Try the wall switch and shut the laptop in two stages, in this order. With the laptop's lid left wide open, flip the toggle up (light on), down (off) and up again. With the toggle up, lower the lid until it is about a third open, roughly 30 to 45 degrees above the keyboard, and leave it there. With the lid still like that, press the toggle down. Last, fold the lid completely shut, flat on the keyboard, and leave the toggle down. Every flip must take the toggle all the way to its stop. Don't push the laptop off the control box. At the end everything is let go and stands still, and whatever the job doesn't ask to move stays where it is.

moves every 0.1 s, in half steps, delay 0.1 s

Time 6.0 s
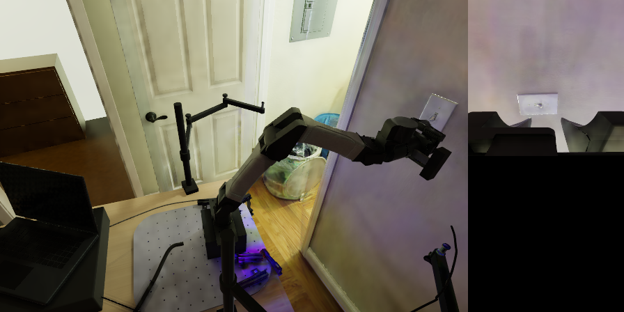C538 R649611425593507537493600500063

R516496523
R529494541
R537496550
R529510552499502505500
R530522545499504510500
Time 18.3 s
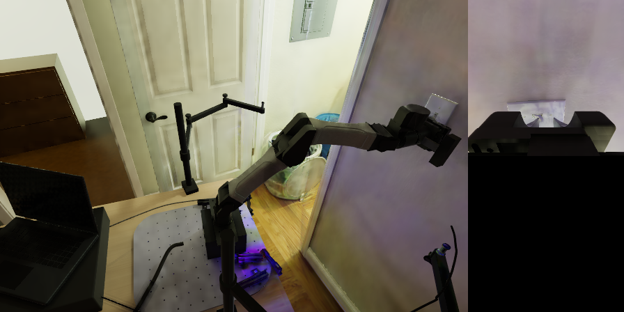C538 R660610434593512535488599497029

R497414499516498472500
R491392496520500460500
R485370495522498452500
R486372497523498453500
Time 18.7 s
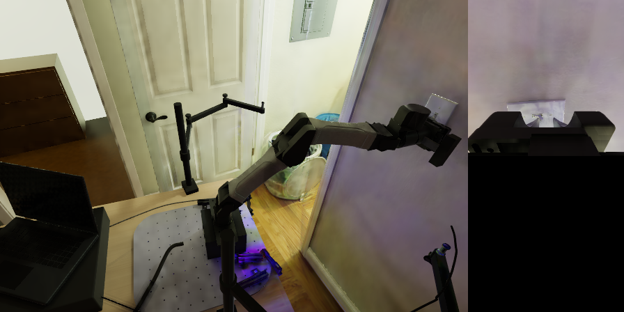C538 R660610434593512536488599497029

R485374498520498455500
R484376500517498459500
R483382499516498460500
R483384499515498463500
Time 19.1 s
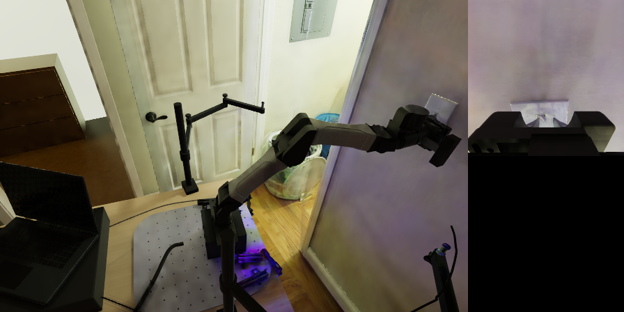C538 R661608434593508536491600500029

R483386499515498463500
R483390499513498464500
R483396499512498465500
R484406500506500468500
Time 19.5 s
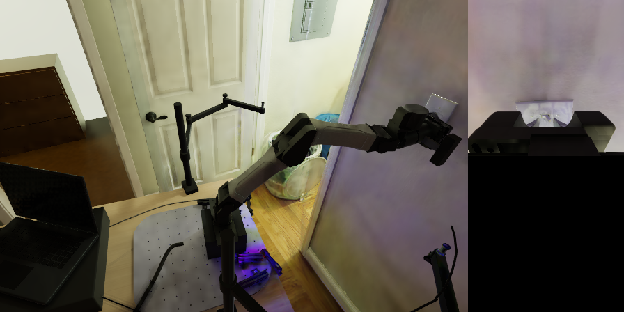C538 R661605434593504536494600504029

R486418499504500472500
R486420499504500472500
R486420499504500472500
R486422499504500472500
R486422499504500472500
R486422499504500472500
R486424499502500473500
R486426499502500473500
R483418499502500473500
R481412495503500475500
